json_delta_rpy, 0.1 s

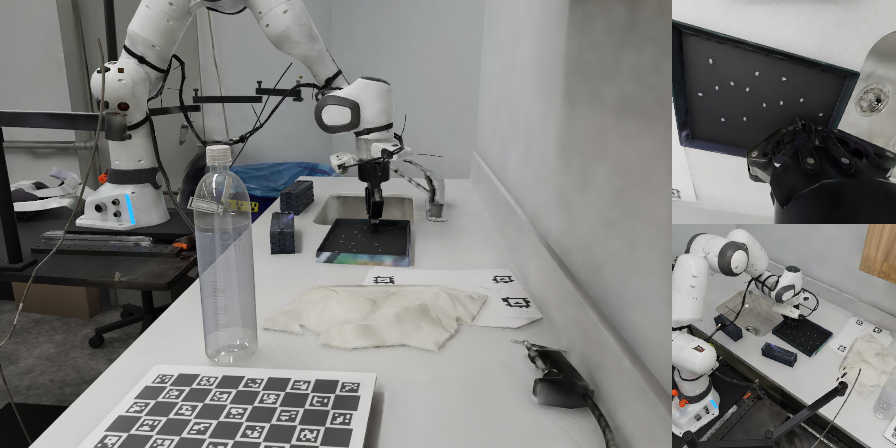R 592 -24 20, 0 0 -100, -18 98 0, 17. Camera 635 -1264 387, -10 95 -28, 99 11 -1

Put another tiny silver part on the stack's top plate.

{"arm": {"position": {"x": 0.0, "y": -0.3, "z": -0.1}, "grip": 0.00}}
